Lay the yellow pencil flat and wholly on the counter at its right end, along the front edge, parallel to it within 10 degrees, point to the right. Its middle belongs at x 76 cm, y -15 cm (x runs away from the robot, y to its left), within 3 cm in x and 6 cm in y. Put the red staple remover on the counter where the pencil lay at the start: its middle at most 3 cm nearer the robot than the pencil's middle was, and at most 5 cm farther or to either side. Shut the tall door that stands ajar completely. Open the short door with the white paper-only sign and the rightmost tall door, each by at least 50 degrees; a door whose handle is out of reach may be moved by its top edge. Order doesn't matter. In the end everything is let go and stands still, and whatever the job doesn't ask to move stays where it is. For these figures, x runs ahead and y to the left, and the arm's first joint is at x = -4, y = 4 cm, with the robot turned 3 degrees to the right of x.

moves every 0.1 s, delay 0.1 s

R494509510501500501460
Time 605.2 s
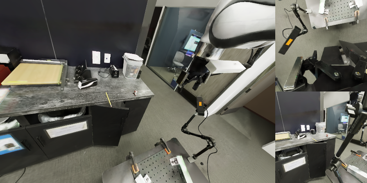C535 R577552343515599504405515472090e605485227

R487519520502500502460
R483526527503500502461
R489516517502500501471
R491512514502500502481
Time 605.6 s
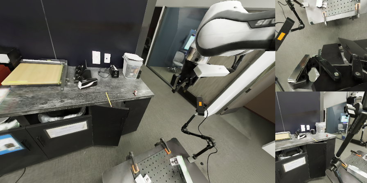C535 R572559351513599506405514473063e603484233

R488515518502500502490
R484524526503500502500
R489517518
R490512516502500502500
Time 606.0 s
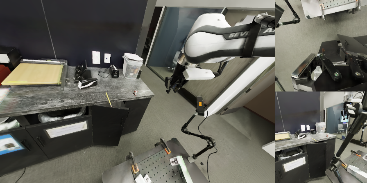C535 R568567359510599509405513473048e601484240

R488514518502501502500
R484524525503501502500
R489517518
R490512516502500501500
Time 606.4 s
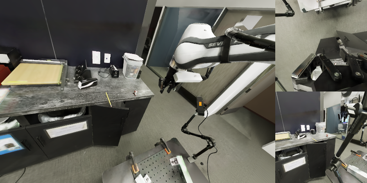C535 R563574366508599513404511474048e598484248

R488514519502500502500
R484524526503500503500
R489517518
R490512516502500501500
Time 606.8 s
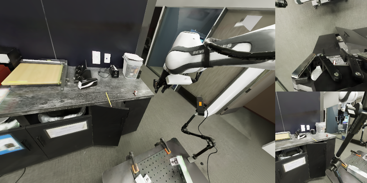C535 R558582374505599516404509474048e595485256

R487514519502500502500
R483524526503500502500
R490517518
R490512516502500501500
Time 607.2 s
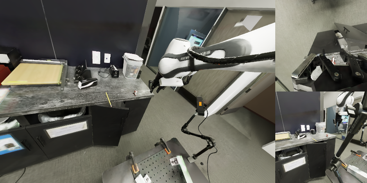C535 R553589382503598519404508475048e592487264

R488514519502500502500
R483524526503500502500
R489517518
R490512516502500501500
